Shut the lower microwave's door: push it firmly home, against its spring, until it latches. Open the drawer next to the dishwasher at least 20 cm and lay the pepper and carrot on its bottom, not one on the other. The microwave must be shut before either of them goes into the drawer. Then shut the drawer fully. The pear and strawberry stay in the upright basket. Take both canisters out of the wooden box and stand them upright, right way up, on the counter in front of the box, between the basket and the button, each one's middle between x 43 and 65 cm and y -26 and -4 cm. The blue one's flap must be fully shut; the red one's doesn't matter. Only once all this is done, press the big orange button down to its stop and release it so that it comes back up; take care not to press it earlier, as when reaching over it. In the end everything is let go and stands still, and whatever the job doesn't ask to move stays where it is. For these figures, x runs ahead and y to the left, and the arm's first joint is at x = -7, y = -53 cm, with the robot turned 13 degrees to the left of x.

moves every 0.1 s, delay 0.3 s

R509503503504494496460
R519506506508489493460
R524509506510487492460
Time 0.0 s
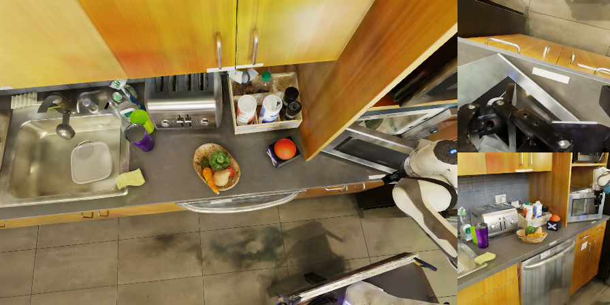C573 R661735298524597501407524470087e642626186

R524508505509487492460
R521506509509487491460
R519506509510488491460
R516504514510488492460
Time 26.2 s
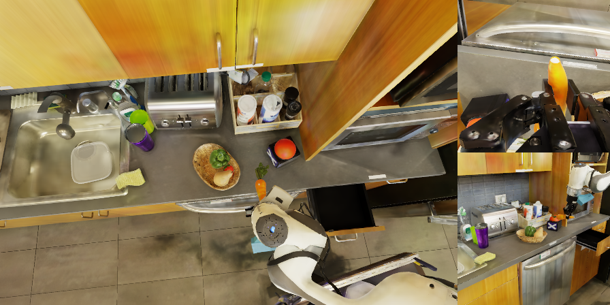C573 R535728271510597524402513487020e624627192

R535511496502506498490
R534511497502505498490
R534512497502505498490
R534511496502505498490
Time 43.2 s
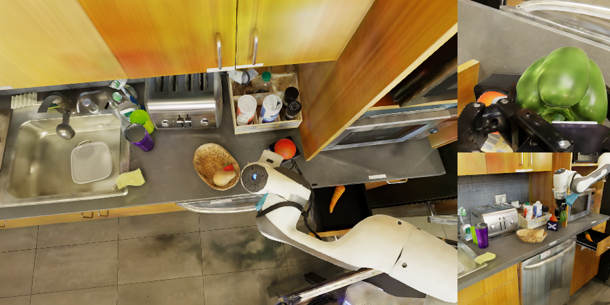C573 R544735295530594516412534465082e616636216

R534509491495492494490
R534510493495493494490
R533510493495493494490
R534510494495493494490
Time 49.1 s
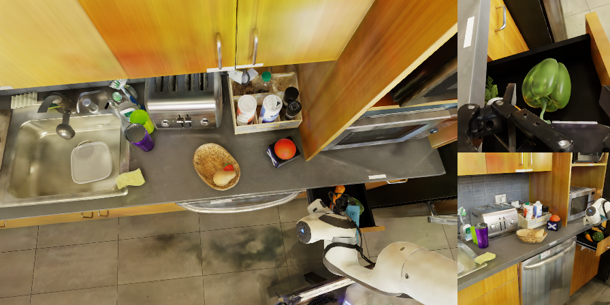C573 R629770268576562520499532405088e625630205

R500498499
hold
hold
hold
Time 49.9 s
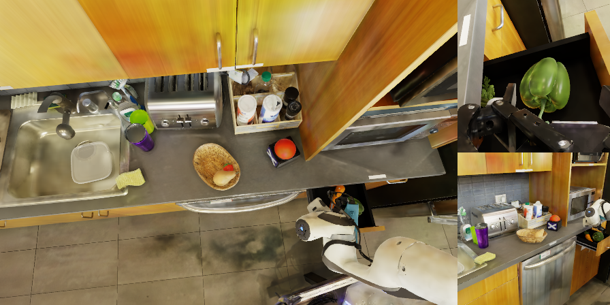C573 R626771266575563520496535406080e624630205

R480505473508503506460
R480505472508503506460
R482507470509503506460
R484509470510503506464
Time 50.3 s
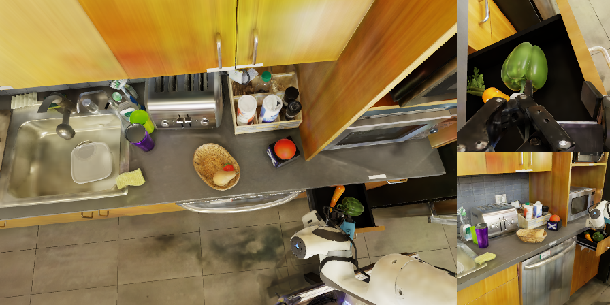C573 R617773254571566525489546412041e623629199

R490515470509503506474
R494518471508503506484
R497526479507501505493
R497532488507499503500
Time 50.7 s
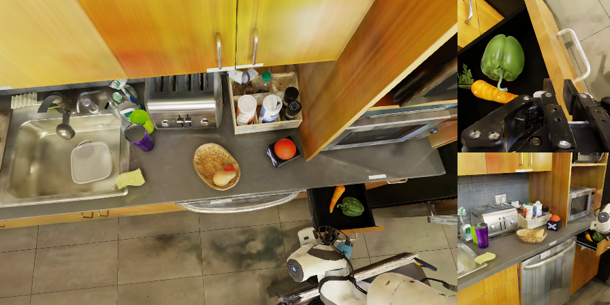C573 R612776243566568531481555418007e621629197

R498538500506498502500
R498537508505497501500
R497523515504497501500
R498511515503497501500
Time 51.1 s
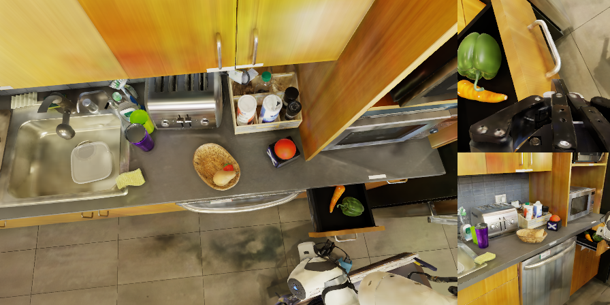C573 R611788236563568537478561424000e616632206

R496501523503497501500
R498502526503497501500
R496503536505496502500
R496504539506495503500
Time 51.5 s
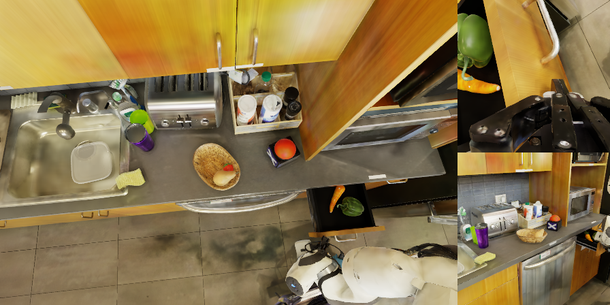C573 R610795242561567543481564426000e611639219

R496505538507494504500
R496505537507494504500
R495505537507493504500
R495505538508493504500
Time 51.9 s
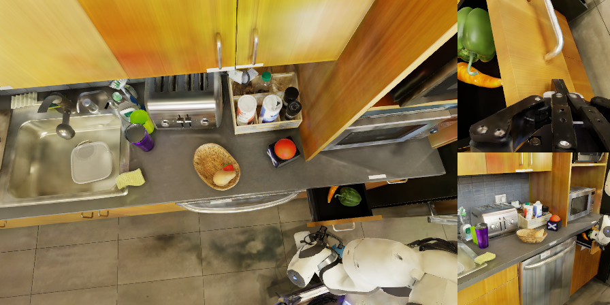C573 R608795257555566552483569430000e612640222

R495505539509492505500
R496506538510492505500
R496506537510491505500
R495507537511490505500
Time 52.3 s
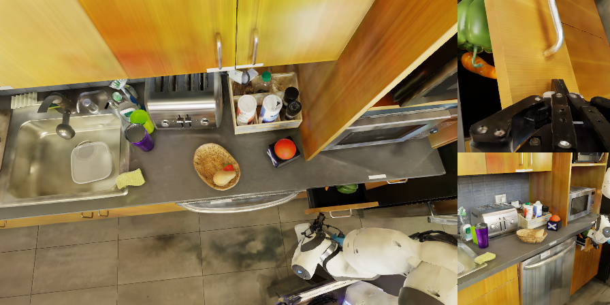C573 R606797274544561566485577438000e612644228

R495506536510491506500
R496506532509492505500
R497504524506494503500
R498503518504497502500
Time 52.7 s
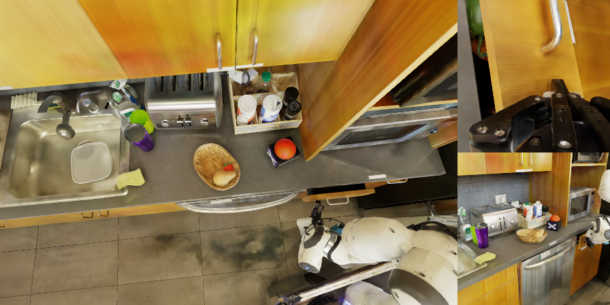C573 R605799287532554578487584447000e612647232

R498502515
R498501515501498501500
R498501513
R498501510
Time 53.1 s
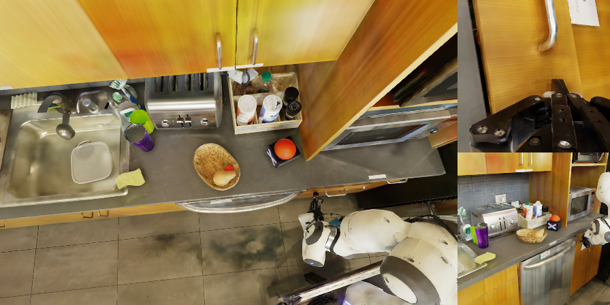C573 R604800294527550582486587452000e612650236

R498501509
R498501509501499500500
R498501509
R499501509
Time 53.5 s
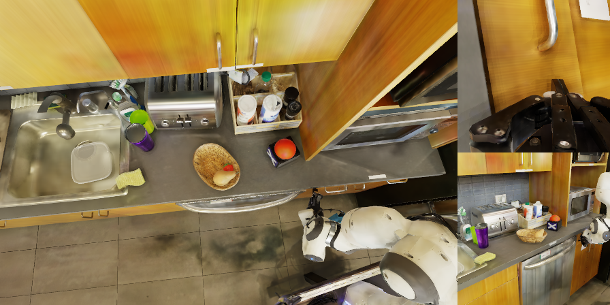C573 R603800299525549583487587452000e612651237

R499501506
R499501503
R499501503
R499501503
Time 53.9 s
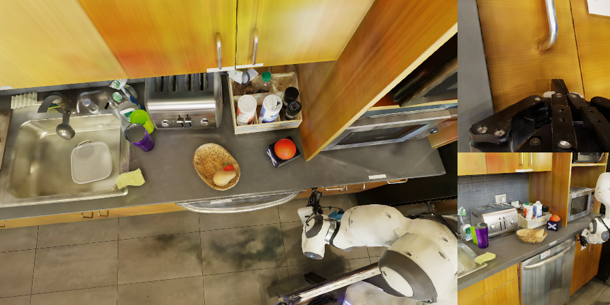C573 R603800301525549584487587453000e612652238

R499501503
R499500503
R499500503
R499500503
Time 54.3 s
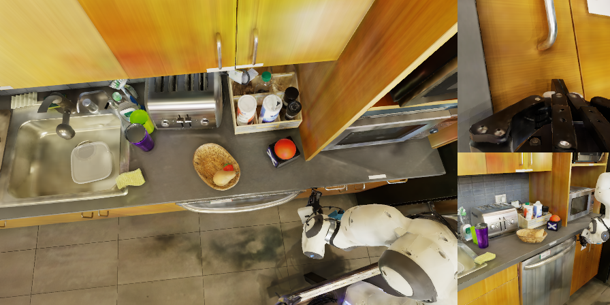C573 R603800301525549584487587453000e612652238

R499500503
R499500503
R499500503
R499500503
R499500503
R499496489501500501540
R498491476501500501540
R493473469501503504540
R489458473501506508540
R484448485501508511540
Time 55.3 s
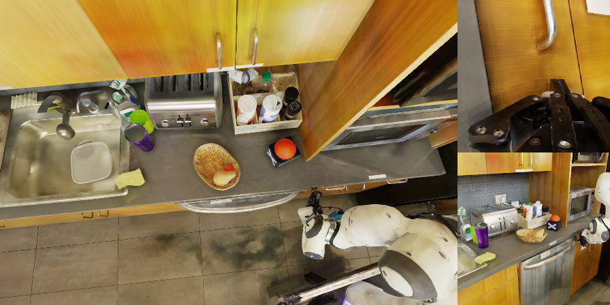C573 R602799297524549584486587453012e613649234

R486449489501509513540
R483450494502509513540
R481451496501509513539
R476455501501510513529
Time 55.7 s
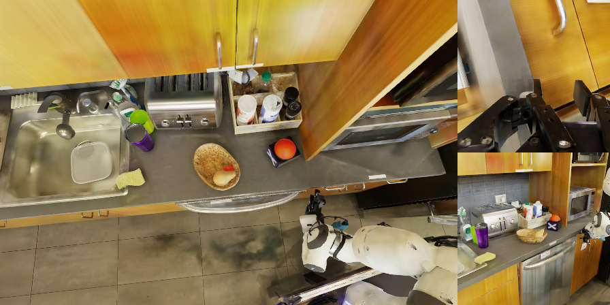C573 R595777291525551582465584459054e618635215

R471458506501510514520
R469469512501509512511
R471477513501508511500
R475485514500507509500
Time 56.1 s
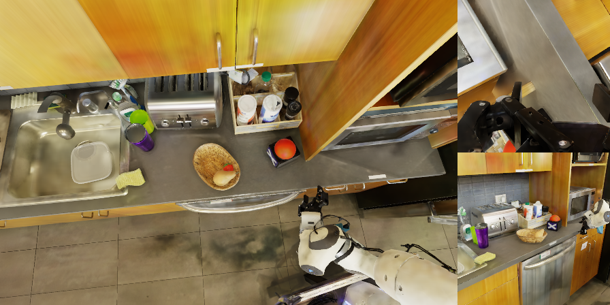C573 R583757293525554580443575468086e623629201

R475488514500506508500
R476490515500506508500
R475491515501506508500
R475490515501505507500
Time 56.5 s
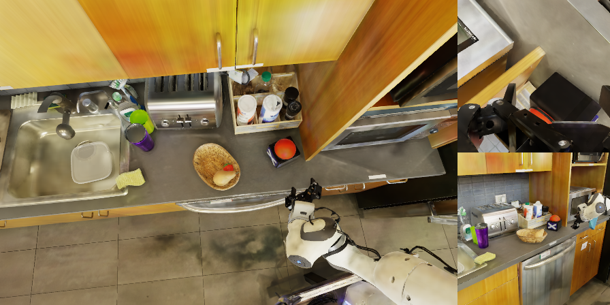C573 R574750299525556579431568474087e623629200

R475490515501505507500
R475490516501506508500
R475491516500506508500
R474491515500506507500
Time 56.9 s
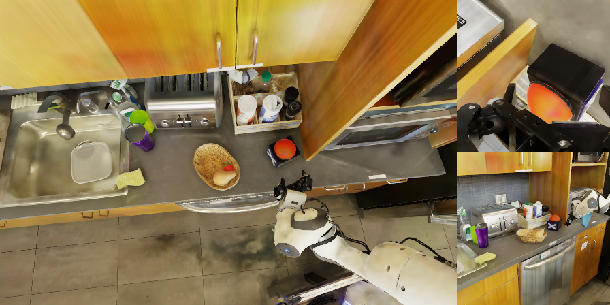C573 R563745307524558578422559481087e621631205

R475490515501506507500
R475490515501506507500
R475491515501506508500
R474490516500506508500
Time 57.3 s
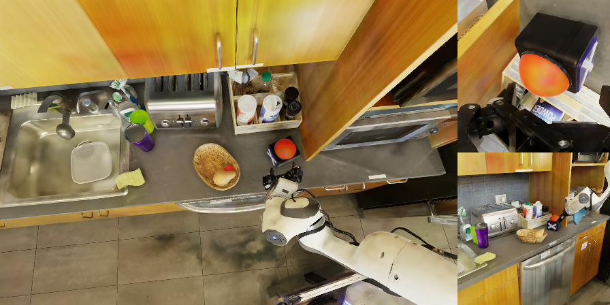C573 R552740315524559577414550489087e617633211

R474490515500505508500
R474490515501506507500
R475491515501506507500
R473493516500506508500
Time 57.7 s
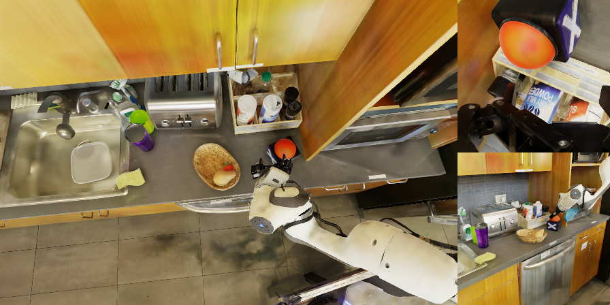C573 R541735322523562576408539496087e614637216

R474493518500506508500
R477494520501506508500
R475497520501506508500
R477500522501506508500
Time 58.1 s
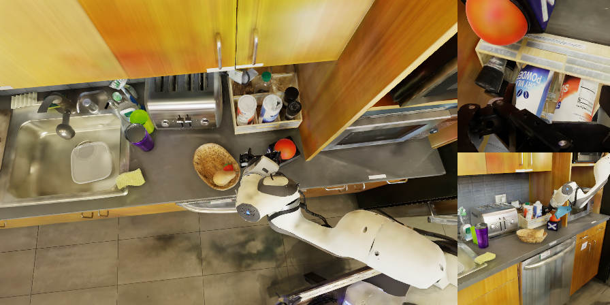C573 R531730330522563575404528505087e609642223

R479502525501506509500
R482507525501506508500
R485508522500505507500
R489507515500503505500
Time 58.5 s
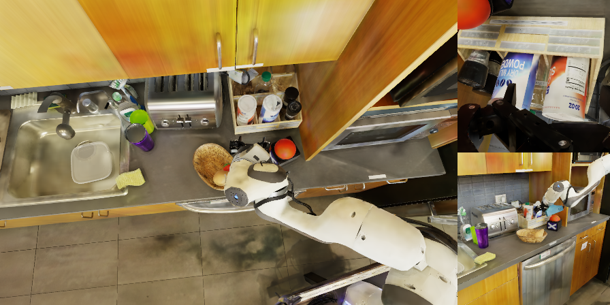C573 R521729342520564574402513515087e603650230

R492505511500502504500
R493506509500502503500
R493507509500502503500
R493506507500502503500
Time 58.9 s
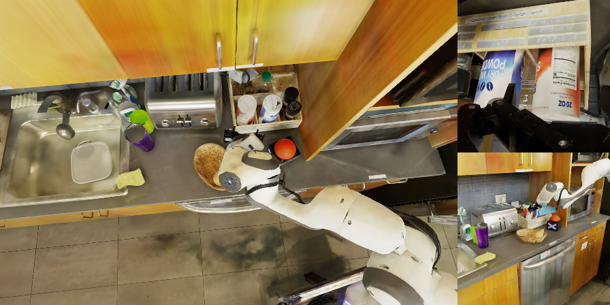C573 R517731349519565574402506519087e599657235

R495503504
R496503504500501502500
R495505503500501502500
R495505504500502502500
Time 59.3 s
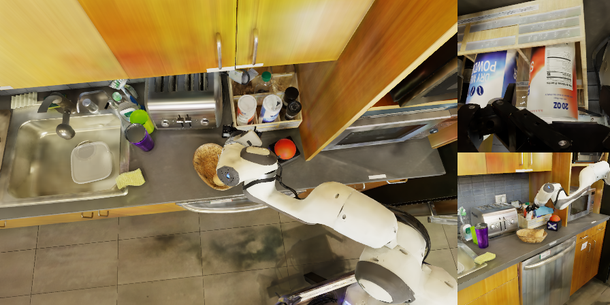C573 R516733353518565574402503522087e598661237

R495504503
R497503501
R498502498
R499502497
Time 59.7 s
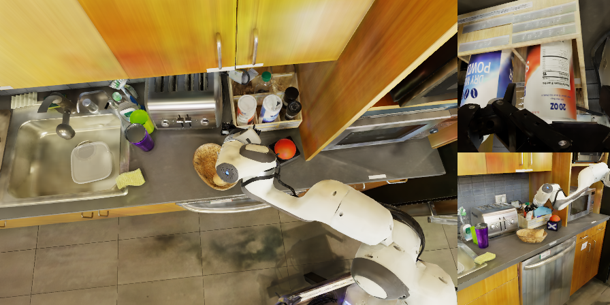C573 R514734355518565574403501524087e597663238

R498502497
R499501498
hold
hold
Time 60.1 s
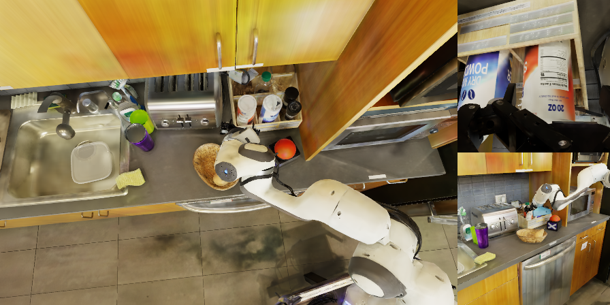C573 R514734355518565573403501524087e596664239

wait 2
R503500510
R506500521
R507501528
R505502526
R502501515
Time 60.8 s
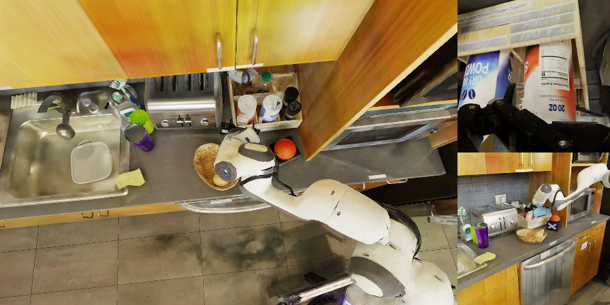C573 R516734358519565573403501524087e596665240

R501499512
R502500512
R503500514
R502501512
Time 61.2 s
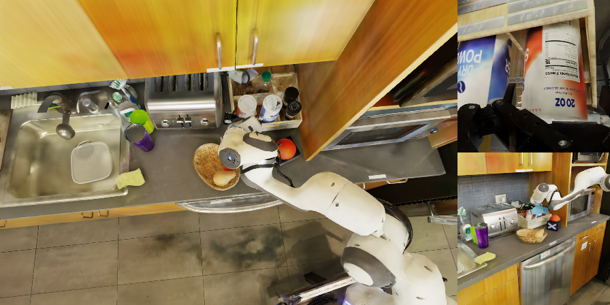C573 R517734366519565573403501524087e595670243

R501500509
R501500508
R502501508
R501501508
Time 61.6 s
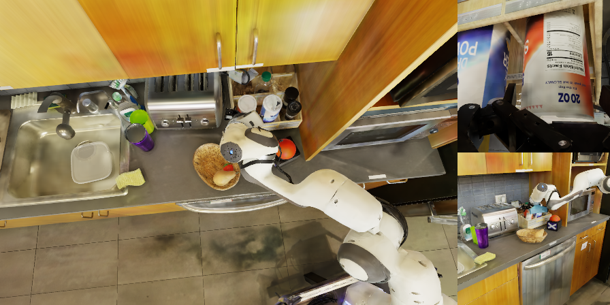C573 R518734370519565573403501524087e595674245

R501500508
R500500505
hold
hold
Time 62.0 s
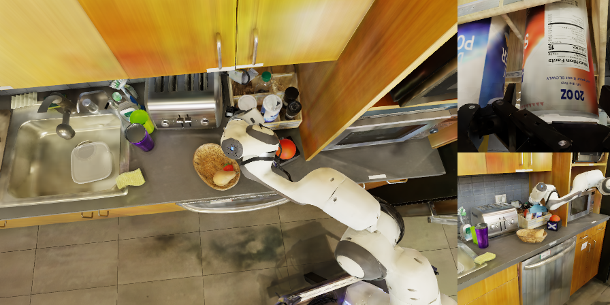C573 R519734373519565573403501524087e595676245

hold
R500500500500500501460
R500500500500500501460
R501500500500500500460
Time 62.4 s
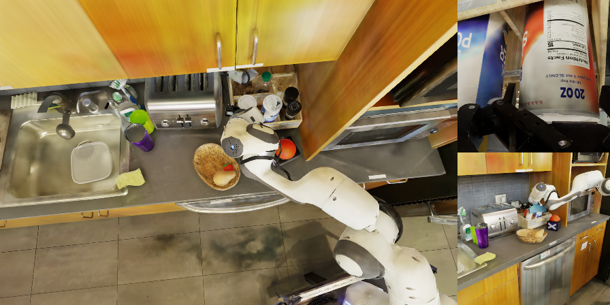C573 R519734374519565573403501524087e594677246

R501500500500500500460
R501490500499500500460
R501479500499500500460
R500462499500500500460
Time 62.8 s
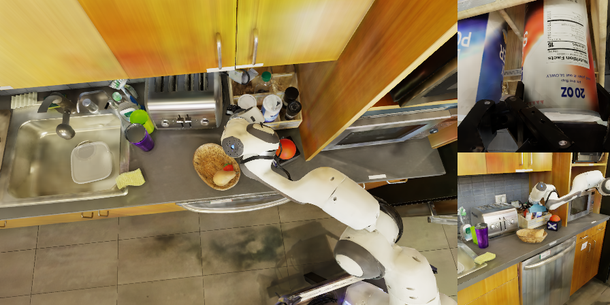C573 R519734374518566573403500524070e595676245

R499452498
R500452496
R501453497
R500471499
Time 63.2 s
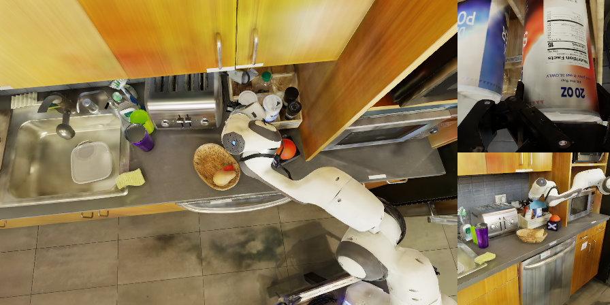C573 R519722373518566573403500523070e595674245

R500489500
hold
R499497502
R500492501
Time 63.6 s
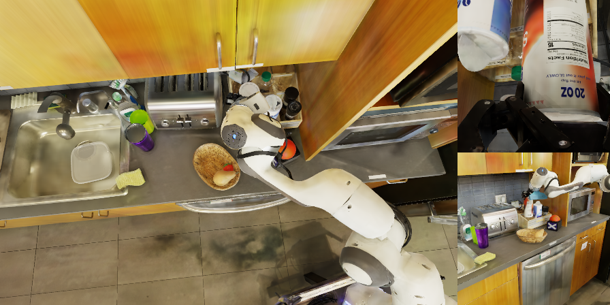C573 R519711372518566572403501524070e595671243

R500493500
R500497500
hold
hold
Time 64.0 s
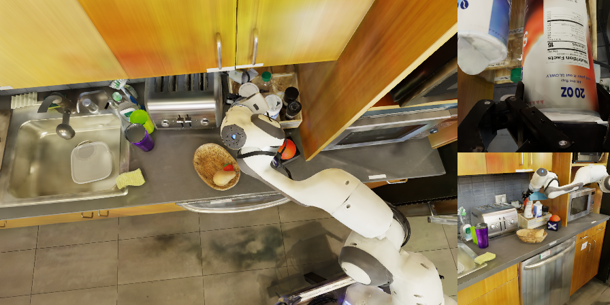C573 R519711373518566573403500524070e595671243

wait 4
R493498489
R487496477
R485495468
R489496469
R494499472
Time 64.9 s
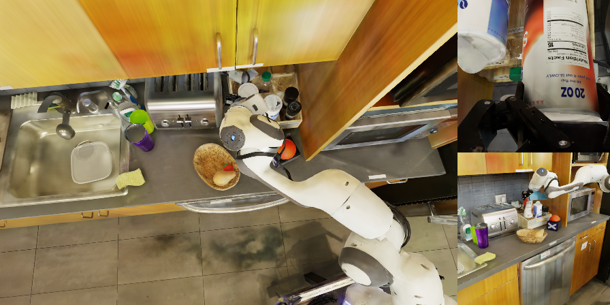C573 R515710367518566573403500523070e595668240

R496501470
R498501467
R500502467
R501512473
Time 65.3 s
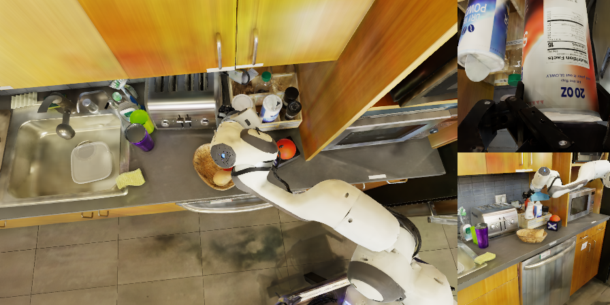C573 R512709356518566573403501524070e595661235

R501520478
R501528488
R501530495
R501530500
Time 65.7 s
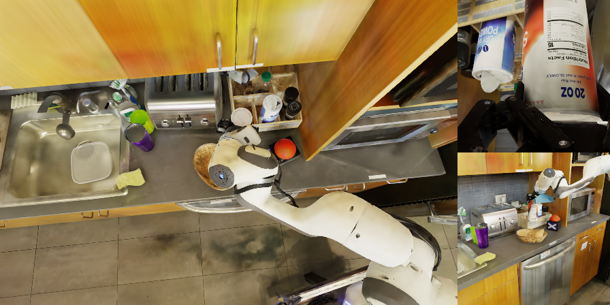C573 R512713345519566573403501524070e598654231

R500527500
R500518499
R500513499
R500512500
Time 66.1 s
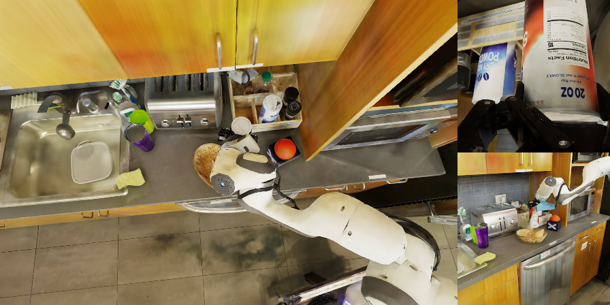C573 R512726343518566573403501524070e598654231

R500514500
R500512500
R500507499
R500507499
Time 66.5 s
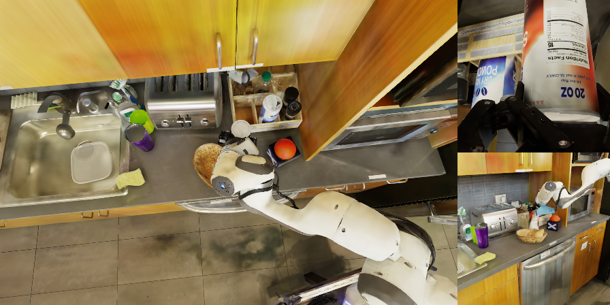C573 R512731344518566573403501524070e597656232

R500507499
R500508499
R500507499
R500504499
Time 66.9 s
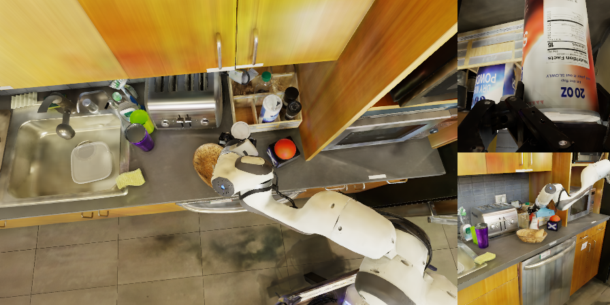C573 R512735344518566573403501524070e596657233

hold
hold
hold
R500500499500500500518
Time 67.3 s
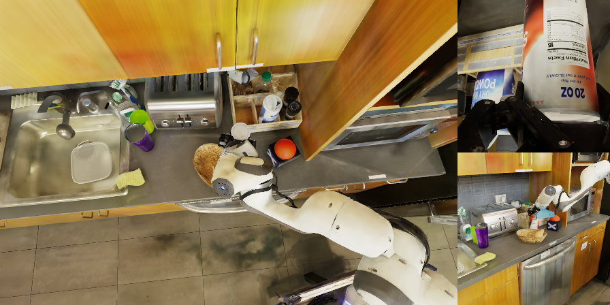C573 R512736343518566573403501524070e596658233

R501500499500500500518
R500481497500500500518
R500462495500500500511
R511464501498500500500
